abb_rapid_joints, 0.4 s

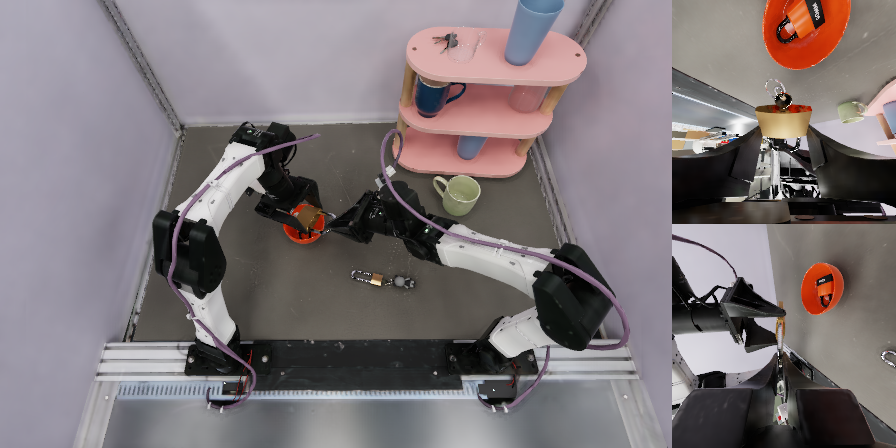R joints 45 83 51 7 -11 77, 260 51 199, 47 77 -42, -13 -42 -90, 8. L joints -21 105 96 -80 16 -81, 289 112 177, -9 -27 -96, 87 -49 6, 66. Camera -162 18 949, 49 3 -87, 0 -100 -4
T_ROB_R: MoveAbsJ [45.4,82.9,51.0,6.9,-11.4,77.1], vmax, fine, tool0;
T_ROB_R: g_MoveTo 7.6;
T_ROB_L: MoveAbsJ [-20.6,104.5,96.3,-80.5,16.4,-80.9], vmax, fine, tool0;
T_ROB_L: g_MoveTo 65.9;

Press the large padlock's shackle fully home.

T_ROB_R: MoveAbsJ [45.4,82.3,49.8,8.1,-12.1,76.7], vmax, fine, tool0;
T_ROB_R: g_MoveTo 0.0;
T_ROB_L: MoveAbsJ [-20.4,104.8,96.4,-80.1,15.1,-81.8], vmax, fine, tool0;
T_ROB_L: g_MoveTo 25.9;
